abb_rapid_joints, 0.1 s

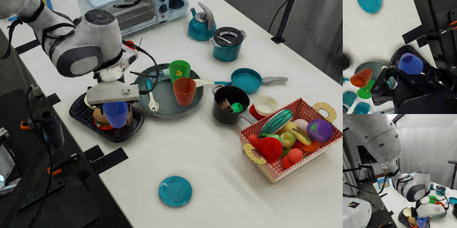R joints 45 -7 -60 -158 -13 155 -64, 379 -82 123, -1 0 -100, -88 48 0, 77. Camera 102 -756 982, 37 51 -78, 81 -58 0
MoveAbsJ [45.1,-6.6,-59.9,-158.1,-12.8,155.0,-64.4], vmax, fine, tool0;
g_MoveTo 77.5;

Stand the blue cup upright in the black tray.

MoveAbsJ [45.6,-5.9,-60.3,-158.3,-11.9,155.7,-65.2], vmax, fine, tool0;
g_MoveTo 57.1;
